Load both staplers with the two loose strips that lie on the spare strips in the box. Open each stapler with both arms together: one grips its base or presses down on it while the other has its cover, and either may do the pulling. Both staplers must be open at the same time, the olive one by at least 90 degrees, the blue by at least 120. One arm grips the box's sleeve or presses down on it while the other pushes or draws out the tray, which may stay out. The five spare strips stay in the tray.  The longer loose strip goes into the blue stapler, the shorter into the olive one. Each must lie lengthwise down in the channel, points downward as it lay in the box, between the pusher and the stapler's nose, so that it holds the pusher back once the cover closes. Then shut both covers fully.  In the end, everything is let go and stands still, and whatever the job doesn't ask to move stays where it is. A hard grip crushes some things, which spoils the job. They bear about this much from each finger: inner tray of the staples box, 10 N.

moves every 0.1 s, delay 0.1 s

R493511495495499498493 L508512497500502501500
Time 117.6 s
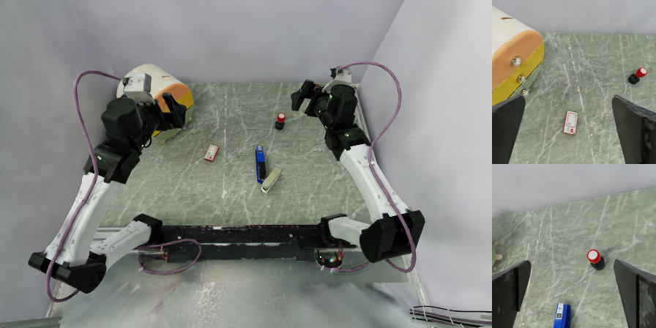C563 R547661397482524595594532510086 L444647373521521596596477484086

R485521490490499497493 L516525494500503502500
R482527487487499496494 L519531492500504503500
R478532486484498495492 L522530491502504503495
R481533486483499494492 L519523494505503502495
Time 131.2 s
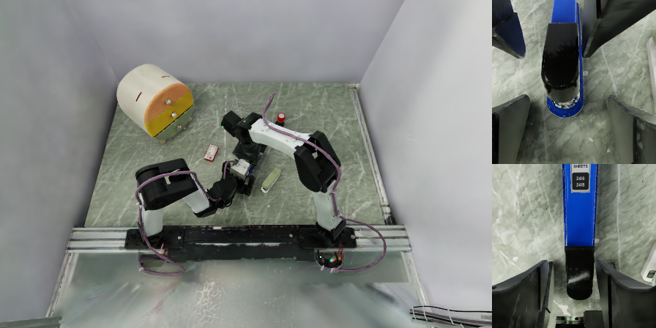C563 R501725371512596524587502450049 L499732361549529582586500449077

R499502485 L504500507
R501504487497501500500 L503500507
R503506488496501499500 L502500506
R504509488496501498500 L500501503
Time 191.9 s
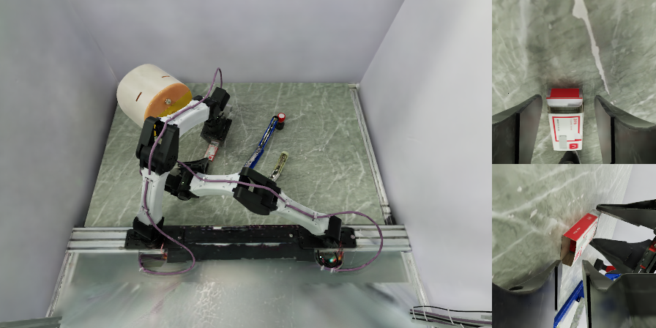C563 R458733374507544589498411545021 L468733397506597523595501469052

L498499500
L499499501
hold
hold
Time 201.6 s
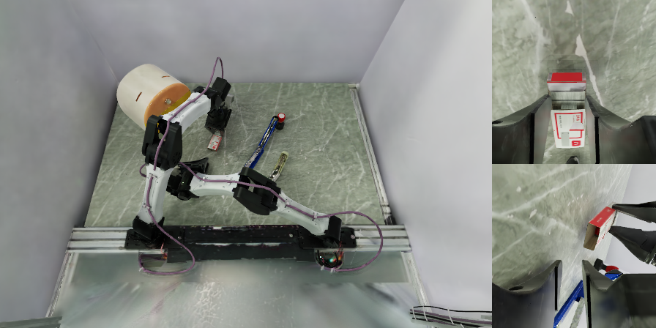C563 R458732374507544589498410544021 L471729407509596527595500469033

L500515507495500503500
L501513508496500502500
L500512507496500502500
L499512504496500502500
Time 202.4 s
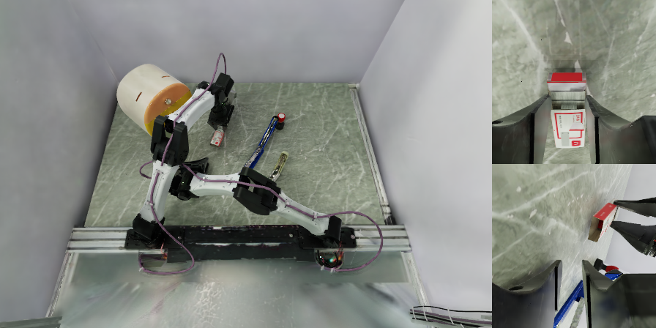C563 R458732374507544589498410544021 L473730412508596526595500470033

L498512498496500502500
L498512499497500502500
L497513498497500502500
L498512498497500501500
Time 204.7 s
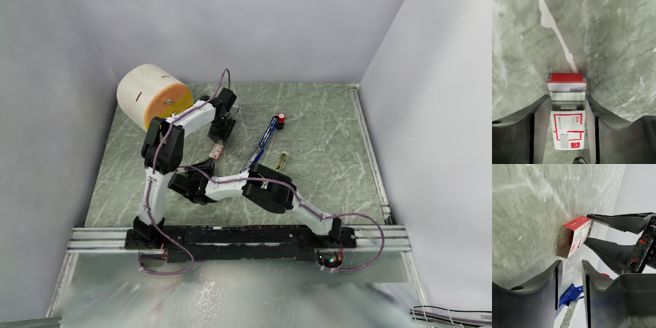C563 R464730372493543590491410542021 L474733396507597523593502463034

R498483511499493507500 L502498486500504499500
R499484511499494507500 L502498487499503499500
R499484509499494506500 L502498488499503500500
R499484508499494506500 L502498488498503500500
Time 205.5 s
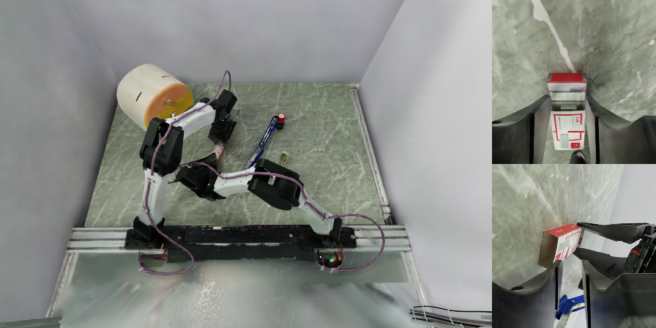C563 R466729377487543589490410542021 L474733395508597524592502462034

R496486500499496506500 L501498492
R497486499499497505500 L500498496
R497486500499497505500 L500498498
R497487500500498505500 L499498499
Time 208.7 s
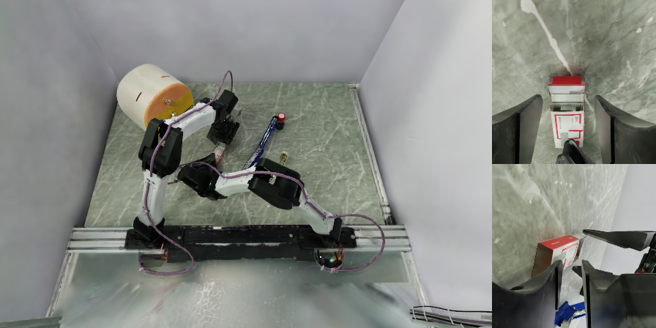C563 R465730377484544588489410543021 L476730395511596525591500460051

R498500500 L500512503496501502500
R498501499 L499517501494501503500
R498501499 L497522498493501504500
R498501499 L495525495492501505500
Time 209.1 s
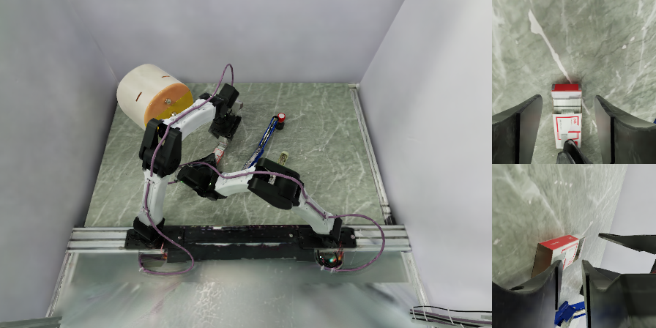C563 R465730378484544588489410543021 L478727399513595528591500460051

R498501499 L493525492492501505500
R498501499 L493523492493501505500
R498501499 L494521493494501504500
L494521493494501504500
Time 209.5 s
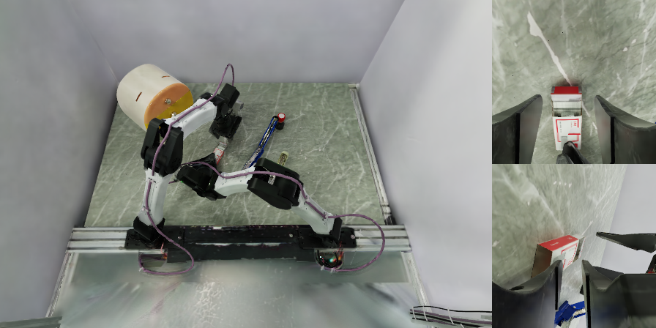C563 R465730378485544589490410543021 L478728398512596527591500460051

L494520494494501504500
L495514495495501503500
L497506497
L499498500
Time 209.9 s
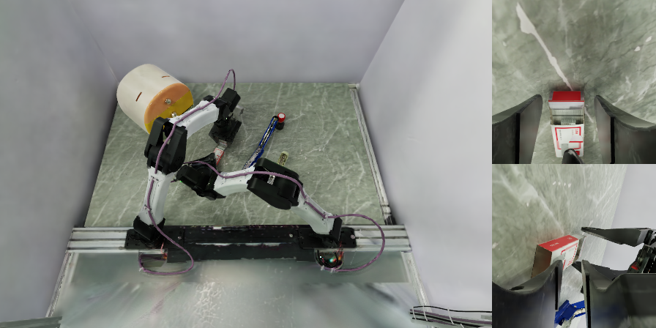C563 R465730378485544589491410543021 L476734396508598520591501458051

L500495503
L500495503
L500496502
L500496501
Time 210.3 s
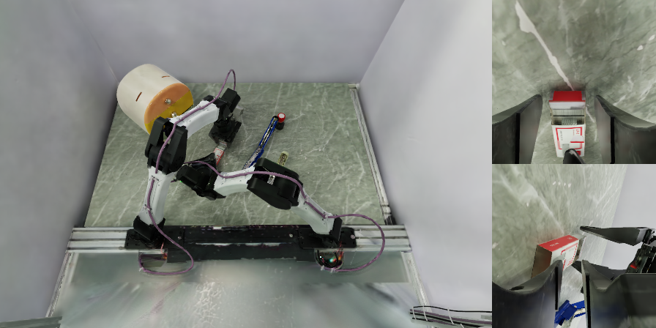C563 R465730378485544589491410543021 L476734396508598521591501458051

L501497501
L501497501
L501497501
L501497501
L501497501
L501497501
L501497501
L501497501
L501497501
L501497501
L501497501
L501497501
L501497501501499499495
L501497500501500499495
L501498500501500499495
L501499500501500500495
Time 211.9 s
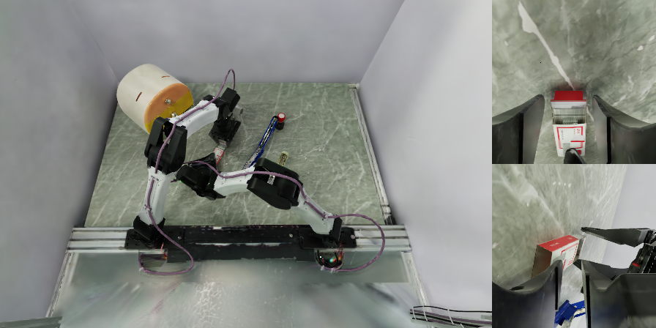C563 R465730378485544589491410543021 L476733397509597522591501458047

L500501499500499500495
L500504498499500500495
L499504498499500501495
L499504498499500501495
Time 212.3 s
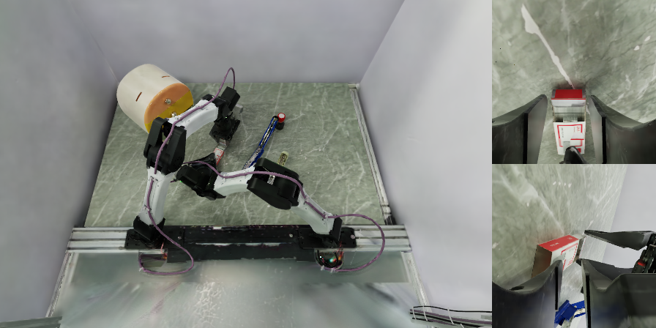C563 R465730378485544589490410543021 L477732397509597522591501458040

L499504498499500501495
L499504498499500501495
L499504498499500501495
L499504498499500501495
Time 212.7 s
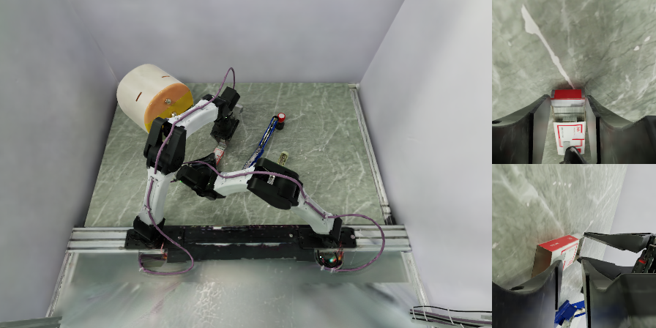C563 R465730378485544589490410543021 L477732397509597522591501458034

L499504498
L499504498
L499504498499500500508
L499503496
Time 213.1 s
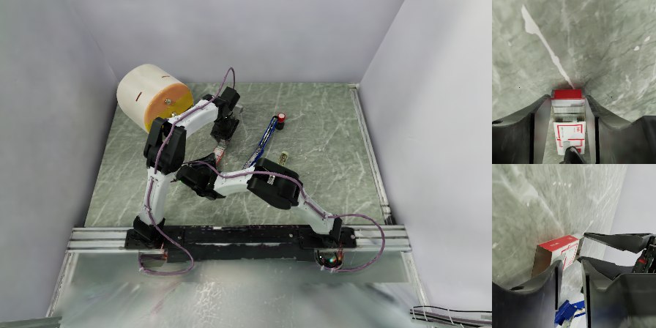C563 R465730378485544589490410543021 L477732397509597522591501458033

L498502494
L496502491
L495502488
L494502485
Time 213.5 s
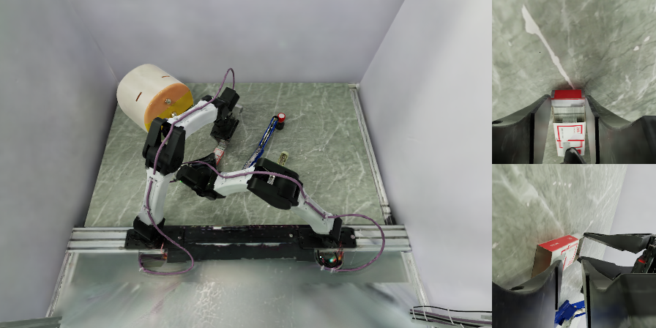C563 R465730378485544589490410543021 L477732397510596525591501459034

L493503483497500502500
L493503485496500502500
L493503487495500503500
L494503490495499503500
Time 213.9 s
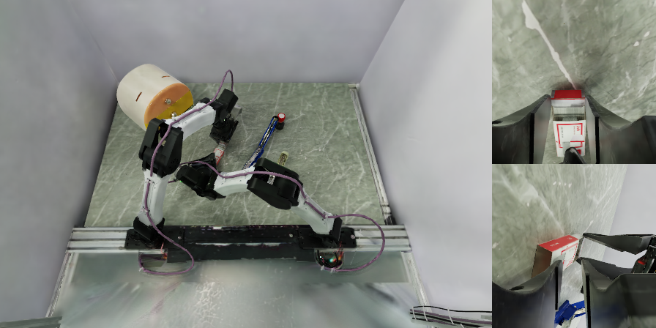C563 R465730378485544589490410543021 L476732396511596526591501459034

L496503493495500503500
L498503496495500503500
L500503500495500503500
L502503504495500503500
L504504509496500502500
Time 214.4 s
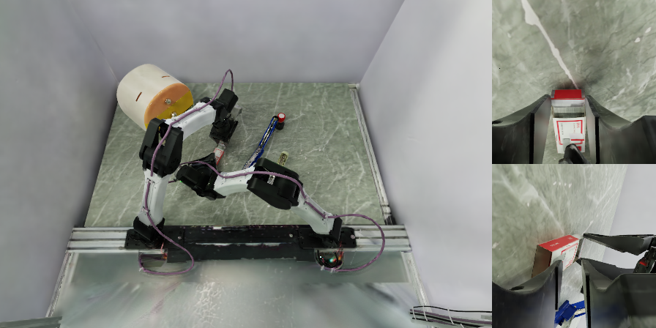C563 R465730378485544589490410543021 L476732396510597524591501459034

L505504511497500501500
L505504510
L503504507
L503504507
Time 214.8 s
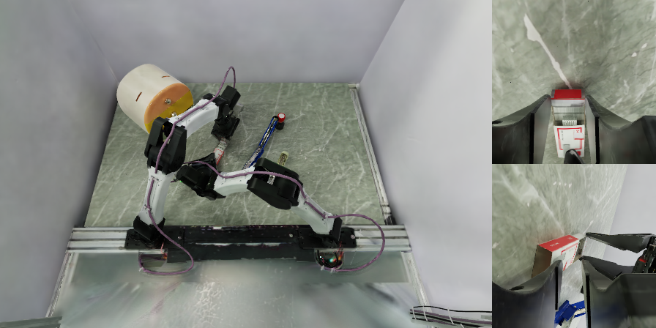C563 R465730378485544589490410543021 L478732399510597524591501459034

L502504506
L503504507
L503504507
L502504507
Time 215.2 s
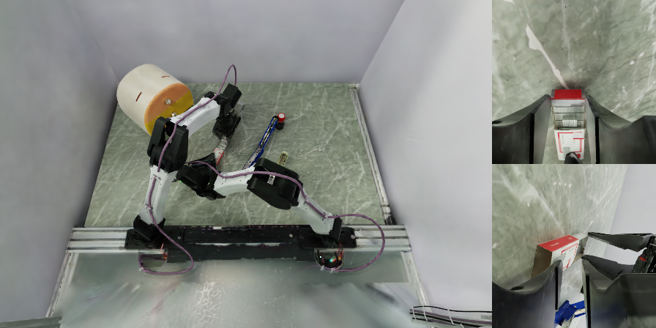C563 R465730378485544589490410543021 L478732401509597524591501459034

L502504506
L502505505
L501505503
L500505502
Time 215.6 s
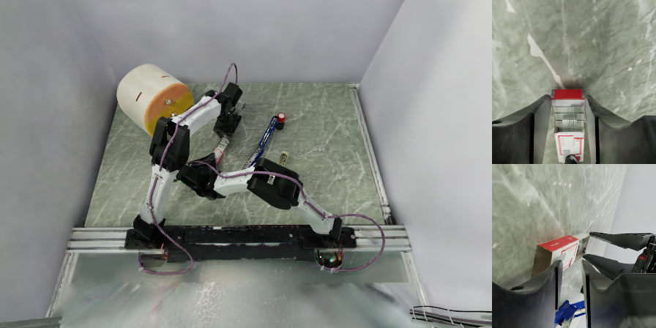C563 R465730378485544589490410543021 L479732402509597524591501459034

L500505501
L500505501
L500505502
L500505501
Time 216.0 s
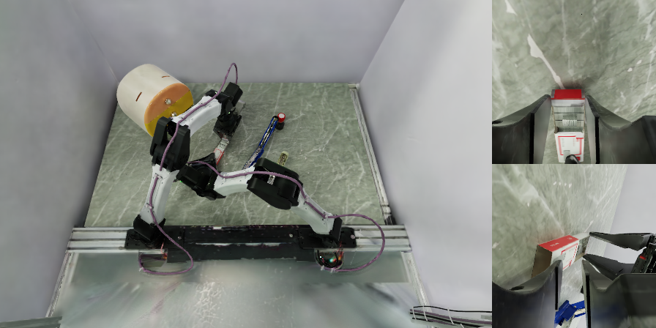C563 R465730378485544589490410543021 L479732402509597523591501459034

L500504501
L499502500
hold
hold
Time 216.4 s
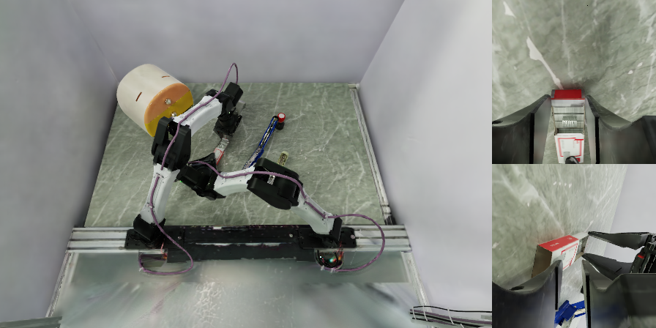C563 R465730378485544589490410543021 L479732403509597522591501459034

hold
hold
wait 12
L500501500500500500518
L500501500500500500518
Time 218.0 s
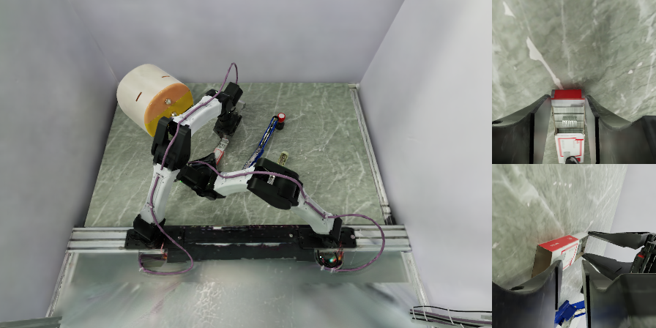C563 R465730378485544589490410543021 L479732403509597522591501458035

L500501500500499500515
hold
L501497500
L501497500
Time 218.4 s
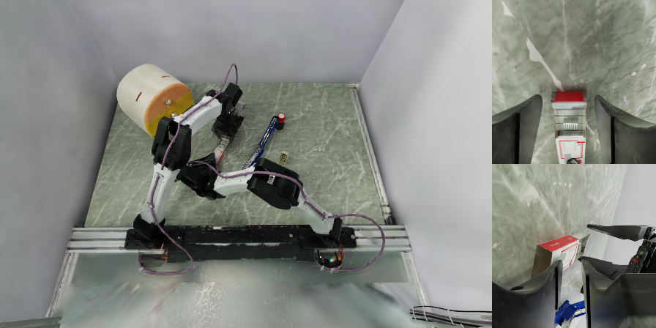C563 R465730378485544589490410543021 L479733402509597521591501459052

L501497500
R499491500501500502500 L502490502502500499500
R498483501501500504500 L503484503504500498500
R497477501502500505500 L503478504505500498500
R496472501502500506500 L504471505506500497500
R496471501502500506500 L504463505508500496500
R496471501502500506500 L505454506510500495500
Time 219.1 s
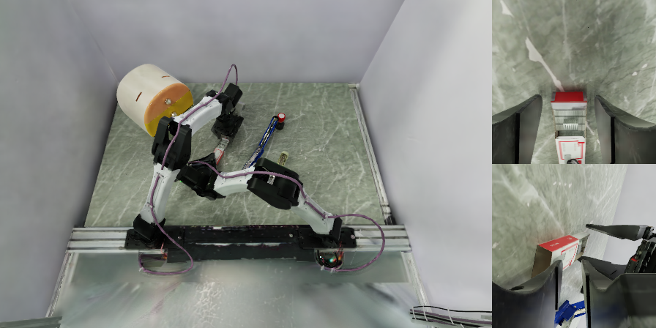C563 R465730378485544588490410543021 L479733402509597521591501459052

R496471501502500506500 L502441505509500495500
R496471502503500506500 L500433504508500496500
R497471502503500506500 L498439502506500497500
R501469500500501508500 L488442495504500498500
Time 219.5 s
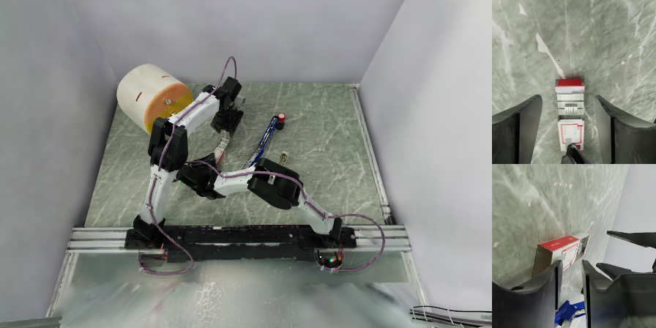C563 R465730378485545588490411544021 L480722405512595527591500459052

R506466498497501510500 L476447485
R510465496495501511500 L468446480
R509469497497502510500 L473454483
R512472497495502510500 L472460481
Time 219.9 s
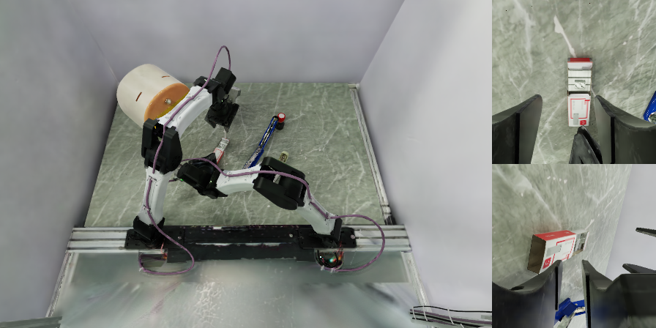C563 R466725375481549585496413549021 L473710402512595529592501461052

R517476498492503510500 L471468477
R524476496490503511500 L465473472
R519474499492504510500 L472473479
R518472500492503512495 L471470481503502498500
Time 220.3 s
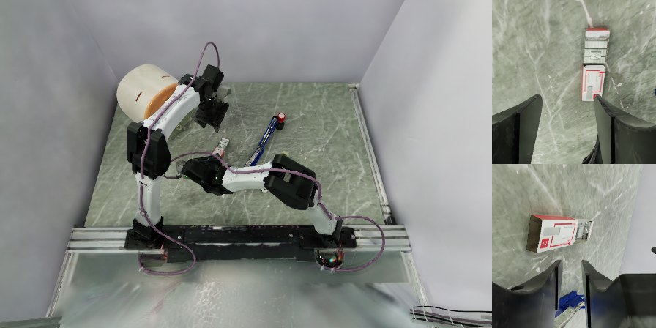C563 R471722373479556580502418558021 L463705396511596527592501461052

R518474501491503512495 L471472479503503498500
R523478500489503512500 L466476473502503498500
R519479502492503510500 L473477481502503498500
R517478506492502511500 L473477481503503498500
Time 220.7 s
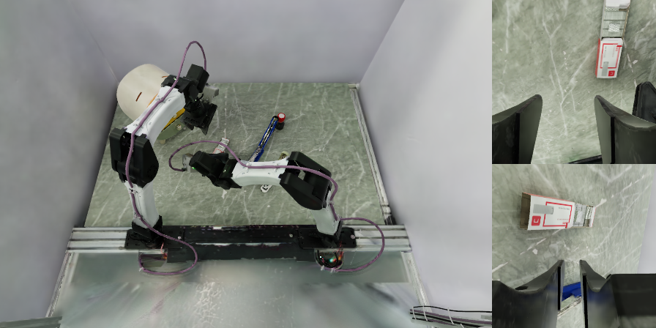C563 R476719373475562575510425565017 L455701391511596527592501461052

R517480509491502511500 L472479480503503498500
R521483511489501511500 L466482473501503498500
R517482511492502509500 L473482479502503498500
R514482512492501510500 L473480480502503498500
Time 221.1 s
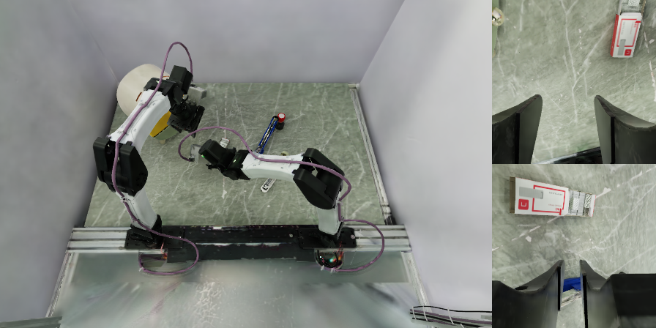C563 R482716376472568567519435574017 L443697385511595529593500462052

R510484514491500511500 L473483477501504499500
R511485518489500512500 L467486472500504499500
R509483517493501510500 L472487476500504499500
R503481520493501511494 L472486475501504499500
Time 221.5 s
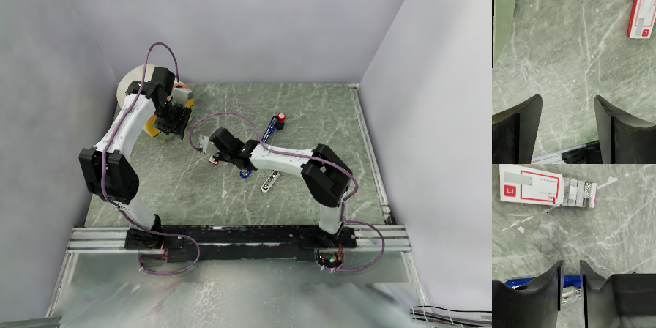C563 R487718378469574559524446581017 L435695381511595529593500463052

R494479521493499513494 L473487475501505498500
R489478526492499515495 L467490470500505498500
R490481525495500513500 L473490476500504499500
R490492525493501511500 L475491476500505499500
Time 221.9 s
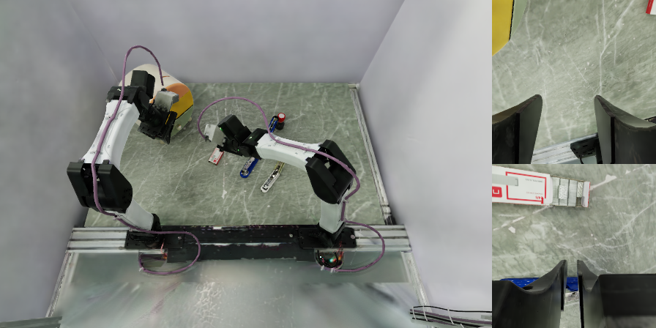C563 R488714385461576552531458585011 L422692374511595530593500464052

R486502521491500510500 L476494475500506499500
R483505523489499510500 L469497471499505498500
R485501520492499509500 L474496475500504498500
R487501520492500510500 L477498477501505498500
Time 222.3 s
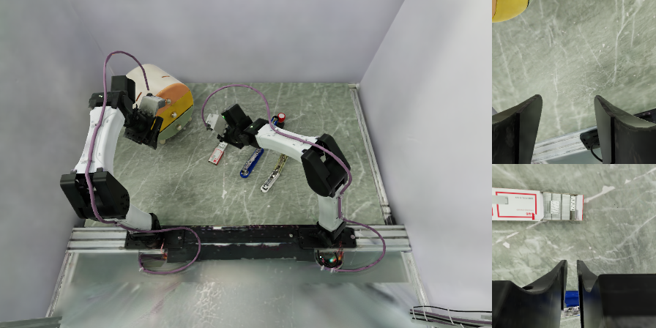C563 R485718390456579543535471589011 L412692368511595529593500464052

R486500518492500510500 L482502478501506498500
R484500518492500510500 L481505478500506498500
R486501519493500509500 L480504481501505498500
R489500515495500507500 L487501486502506498500
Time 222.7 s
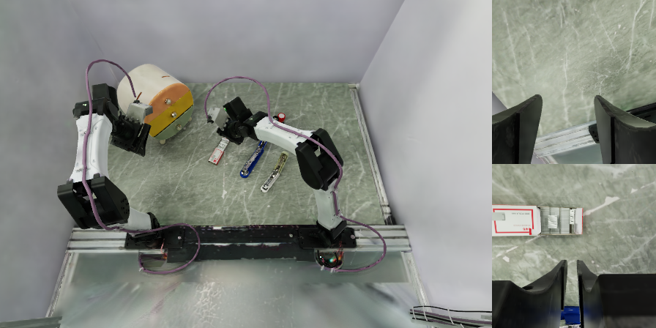C563 R483721393450579536538483591011 L404694362511595529593500464052

R489501513496499507500 L495500489502506498500
R489501512496499508500 L500498493502505498500
R489501513497500508500 L503497495502505498500
R491501513497500507500 L503496496502504498500
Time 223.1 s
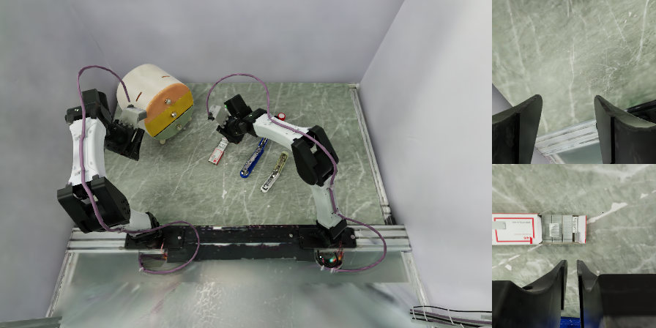C563 R481724394447579530539492592011 L401695360512595529592500461052

R490499514498500507500 L503497495501503498500
R489497515499500507500 L502497495501502498500
R489498515499500507500 L502497495501502498500
R491497514500500506500 L503497495501502497500
